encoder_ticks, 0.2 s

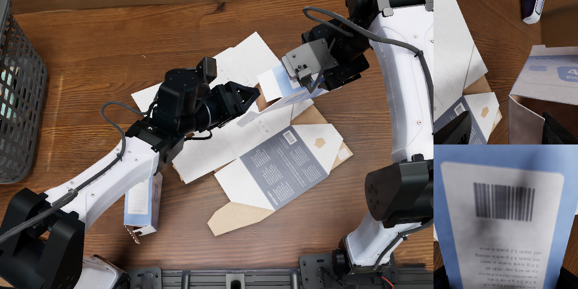R joints 0 105 113 -90 -15 -112, 362 -203 248, 16 25 -95, 91 34 24, 61. L joints -33 94 55 10 25 -58, 348 -68 183, 43 -79 -44, -9 -52 85, 51. Camera 9 -30 870, 33 4 -94, -7 -99 -7
2050,3240,3334,1025,1875,776,61,1669,3119,2678,2157,2333,1388,51

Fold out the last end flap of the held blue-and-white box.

2050,3240,3334,1025,1875,776,20,1717,3163,2562,2343,2431,1360,50
